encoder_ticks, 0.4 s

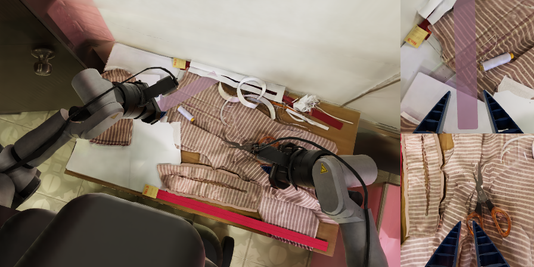R joints -15 -58 20 -102 103 -74 24, 303 -235 65, 0 43 -90, 100 -4 -2, 18. L joints -20 29 -27 -104 -145 -74 -81, 382 109 39, 32 -31 -90, -71 -71 -1, 52. Camera 180 -80 1006, 16 5 -99, 29 -96 0
1881,1391,2274,890,3214,1206,2320,18,1816,2376,1744,866,403,1211,1129,52

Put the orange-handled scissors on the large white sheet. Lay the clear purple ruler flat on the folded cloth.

1871,1380,2306,903,3205,1235,2315,18,1807,2397,1711,882,409,1245,1109,52
